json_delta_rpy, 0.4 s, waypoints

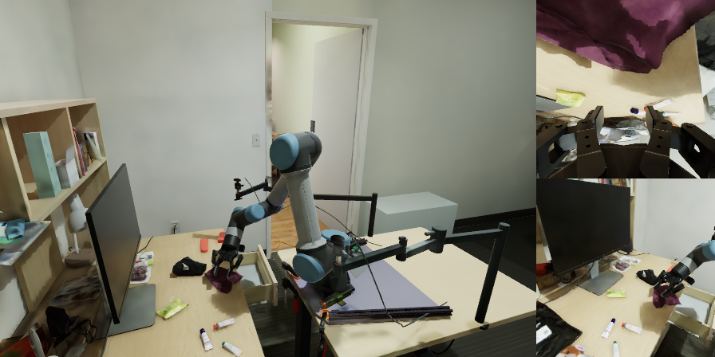R 437 -133 77, 43 69 -59, -87 50 -4, 48. Camera 556 931 813, -27 -91 -30, -96 29 0

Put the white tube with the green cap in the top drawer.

{"arm": {"position": {"x": 16.7, "y": 119.0, "z": -16.7}, "rotation": {"roll": -16.6, "pitch": 8.6, "yaw": 28.8}}}
